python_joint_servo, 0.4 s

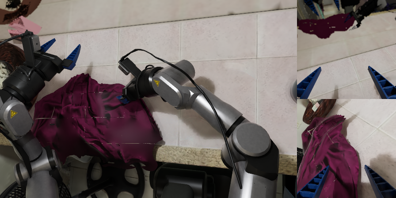R joints -67 -22 58 -63 75 -48 75, 405 178 57, -5 82 -57, 71 -38 -60, 77. L joints -32 45 16 -109 -128 -81 -89, 537 316 240, 80 -21 -56, -26 -96 -2, 101. Camera 308 -209 866, 8 34 -94, 3 -94 -34
right.servo_j([-1.172, -0.385, 1.007, -1.104, 1.309, -0.836, 1.312])
right.gripper.move(0.077)
left.servo_j([-0.552, 0.789, 0.287, -1.907, -2.228, -1.411, -1.555])
left.gripper.move(0.101)

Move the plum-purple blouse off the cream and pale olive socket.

right.servo_j([-1.159, -0.380, 1.015, -1.108, 1.316, -0.823, 1.310])
right.gripper.move(0.076)
